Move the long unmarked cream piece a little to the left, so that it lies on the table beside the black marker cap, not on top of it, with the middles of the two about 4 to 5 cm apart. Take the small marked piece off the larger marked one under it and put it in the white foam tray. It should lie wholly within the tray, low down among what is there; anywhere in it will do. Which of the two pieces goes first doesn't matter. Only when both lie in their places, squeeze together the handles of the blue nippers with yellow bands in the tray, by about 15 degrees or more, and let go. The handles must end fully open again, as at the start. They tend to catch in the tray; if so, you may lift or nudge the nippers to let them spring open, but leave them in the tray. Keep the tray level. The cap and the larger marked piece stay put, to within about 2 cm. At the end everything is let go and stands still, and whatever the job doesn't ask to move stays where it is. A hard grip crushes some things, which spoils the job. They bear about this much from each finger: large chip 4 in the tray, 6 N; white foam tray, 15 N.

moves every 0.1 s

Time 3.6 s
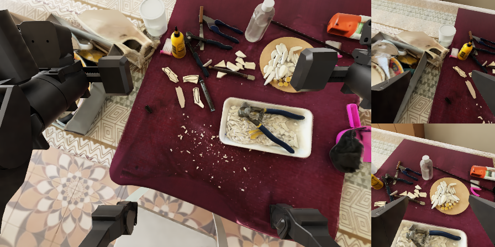C579 R563579299500565576600499500086 L451582299503568574600499497086

L510512501494499498494
L520523503488497497494
L531536504481495496489
L538543505477494495492
L541546505475493495486
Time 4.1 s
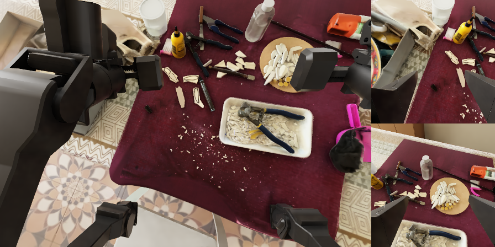C579 R563579299500565576600499500086 L464598300502586552600494506066

L541547505475493496494
L541546505476493497487
L541546505476493497494
L539546504475492498486
L537547504475492498494
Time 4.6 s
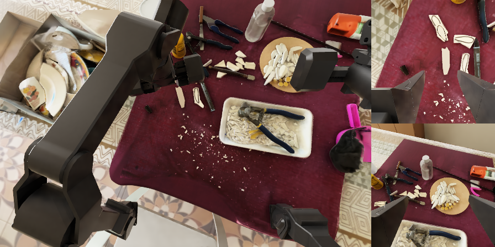C579 R563579299500565576600499500086 L484622302501599511598497521042

L525544503484495499494
L516539503493498499500
L507529502
L503522501
L501511500
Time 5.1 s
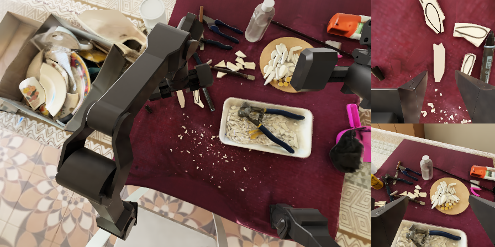C579 R563579299500565576600499500086 L490637302500600500597500525039

L500504500
hold
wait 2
L500503501
L500508501
L499514502
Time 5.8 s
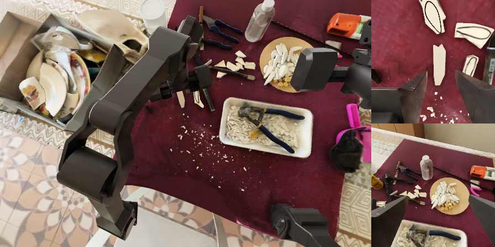C579 R563579299500565576600499500086 L490640302501600500597499525039

L500517502
L500515502
L500512501
L500508501
L500506500
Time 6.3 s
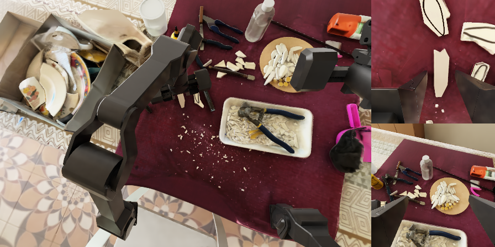C579 R563579299500565576600499500086 L489646302501600500597499526039

L500502500500500500473
L500501500500499500473
L500500499499500501487
hold
hold
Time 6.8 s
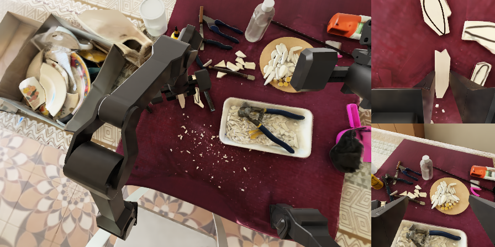C579 R563579299500565576600499500086 L489646302500600499597500526017

hold
L500497500500500500506
L500493500
L500489500
L500487500
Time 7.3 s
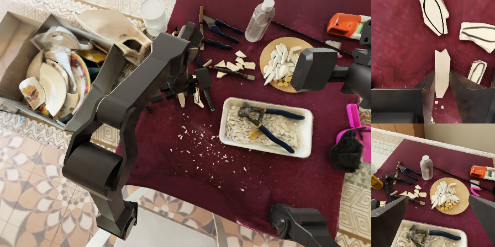C579 R563579299500565576600499500086 L490644302500600499597500526017

L500491500
L500496500
hold
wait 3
L491500496
L482501492
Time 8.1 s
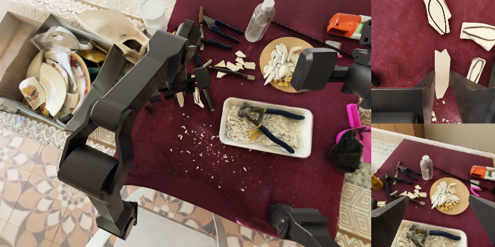C579 R563579299500565576600499500086 L487642301500600499597500526017

L471502488
L466502486
L469505486
L475508488
L487510493
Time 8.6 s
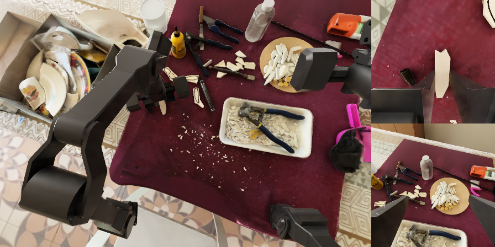C579 R563579299500565576600499500086 L473644296500600499597500526017

L495508498
L499506500
L500505500
L500503500500500501519
L500501500500500501519
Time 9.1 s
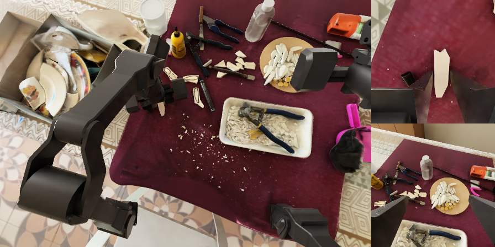C579 R563579299500565576600499500086 L473646295500600500597500526032

L500500499499500500511
hold
hold
hold
hold
L500493501503498501500
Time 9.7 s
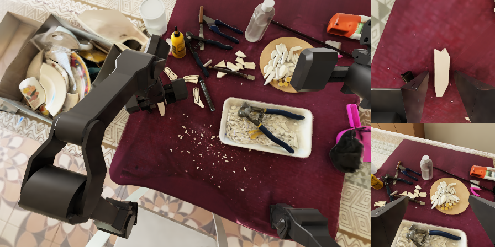C579 R563579299500565576600499500086 L473646295500600500597500526036

L501485502505496503500
L506481515510491505500
L511480528514488506500
L516483538516487506500
L517489542515487506500
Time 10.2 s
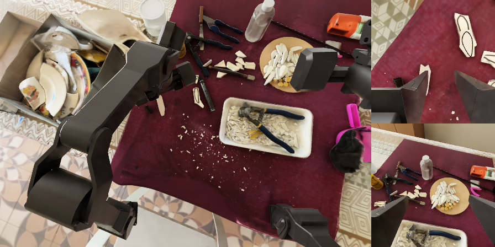C579 R563579299500565576600499500086 L478638307489598519591502542036

L515493536512489505500
L512494529511491504500
L507495520508494502500
L505497514505496501500
L502499507
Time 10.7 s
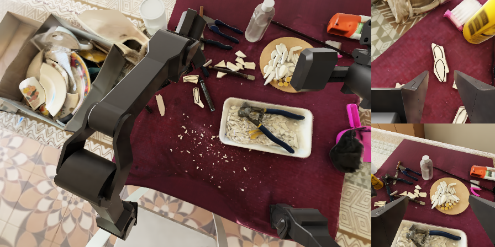C579 R563579299500565576600499500086 L483636319482593532585499552036

hold
hold
hold
L501504500
L500509500
L500514500
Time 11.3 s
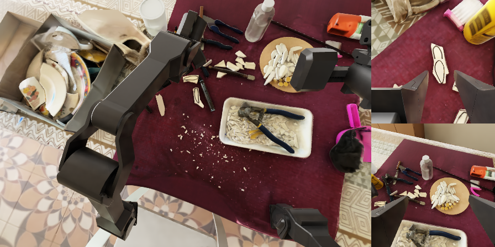C579 R563579299500565576600499500086 L483638319481593532585499552036

L499517500
L499515500
L500513499
L500508500
L500505500
